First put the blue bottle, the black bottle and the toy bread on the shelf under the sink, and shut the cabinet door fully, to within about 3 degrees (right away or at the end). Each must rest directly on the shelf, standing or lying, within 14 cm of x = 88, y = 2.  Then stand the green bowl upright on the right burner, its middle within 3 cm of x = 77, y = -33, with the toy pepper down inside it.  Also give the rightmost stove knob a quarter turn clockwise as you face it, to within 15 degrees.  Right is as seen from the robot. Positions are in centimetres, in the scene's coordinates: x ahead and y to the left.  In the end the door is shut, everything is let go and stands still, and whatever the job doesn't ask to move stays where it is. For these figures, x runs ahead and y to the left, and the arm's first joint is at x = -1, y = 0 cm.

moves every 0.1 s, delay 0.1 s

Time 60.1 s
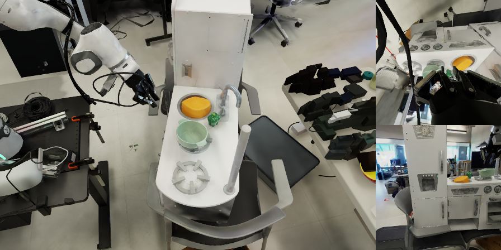C551 R475695436551585487519503598033e337598450

R549494458493504503500e543551549
R551494471493500502500e544558547
R553495486493496501500e543562544
R552499500493492500500e541564538
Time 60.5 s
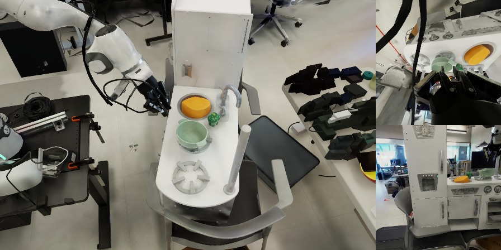C551 R488692423549585481525507597033e346609461

R550503511494489500500e537563531
R544507517495487500500e532558524
R536509517496488501500e527549516
R526508512497490501500e520536509
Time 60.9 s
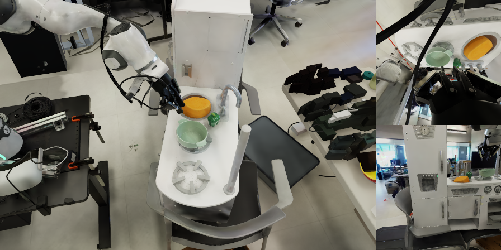C551 R500691426552583482517511598033e354624471

R516507506498493502500e514523503
R509504501499496502500
R505503498501497502500
R502502497502497502500
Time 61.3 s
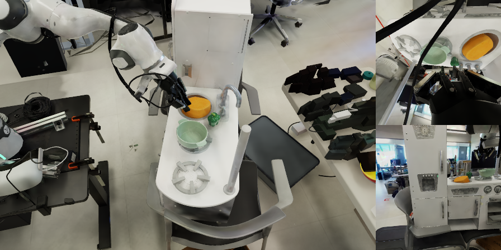C551 R505692429553582481512515598033e358632474

R501502497502498502500
R500502498502498502500
R500502498
R501501500
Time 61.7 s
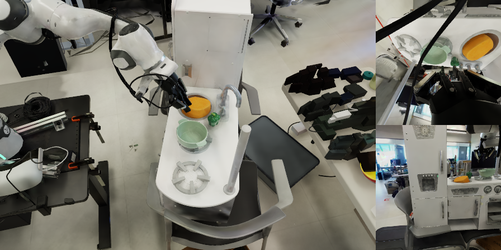C551 R506693428553583482511514598033e359632473

R500501500
hold
hold
hold
